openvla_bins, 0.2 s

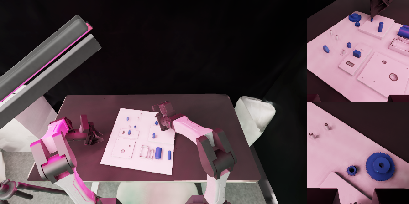R 56 150 959, -26 9 96, 90 -34 28, 9. L -289 198 893, 81 4 58, 40 69 -60, 28. Camera 882, -1 -65 -76

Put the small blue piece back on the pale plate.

128 130 131 128 128 128 0 128 128 128 128 128 128 98
